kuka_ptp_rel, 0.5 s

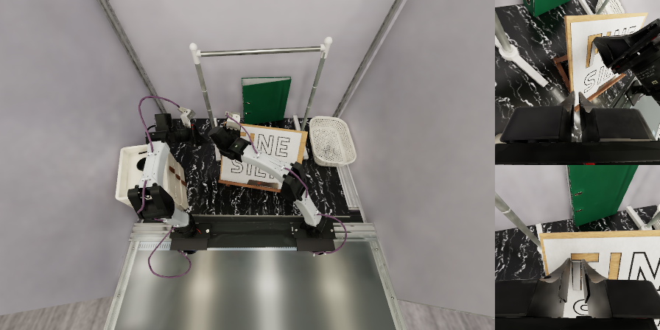R joints 57 127 126 -34 61 34, 420 74 272, 95 -16 -26, -18 -98 -4, 17. L joints 6 87 84 -44 51 9, 364 219 280, 52 -73 -45, -57 -69 45, 4. Camera -175 0 959, 51 2 -86, 0 -100 -2

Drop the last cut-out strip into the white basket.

R: PTP_REL {A1 -4.29, A2 -25.62, A3 -29.07, A4 1.07, A5 -8.83, A6 -1.48}
R: GRIP(14.2)
L: GRIP(4.4)
